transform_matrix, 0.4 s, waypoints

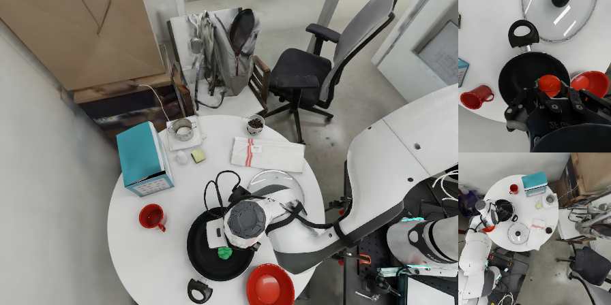R 585 133 153, 1 -1 -100, -94 35 -1, 55. Camera 599 211 903, 11 -44 -89, -97 -25 1
matrix: -0.354 -0.935 0.009 0.585 -0.935 0.353 -0.012 0.133 0.008 -0.013 -1.000 0.153; gripper: 0.055

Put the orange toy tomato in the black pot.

matrix: -0.330 -0.944 -0.007 0.622 -0.944 0.330 -0.003 0.111 0.005 0.006 -1.000 0.048; gripper: 0.015
